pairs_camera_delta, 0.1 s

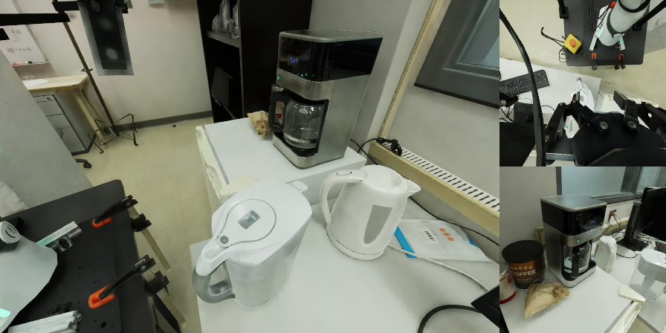R -115 -88 168, -14 82 55, -53 -53 66, 77. Camera 414, -2 -79 -61

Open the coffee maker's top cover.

position x=+18 y=-20 z=+33 rotation rx=+1.9 ry=+3.0 rz=-1.8 grip=-10
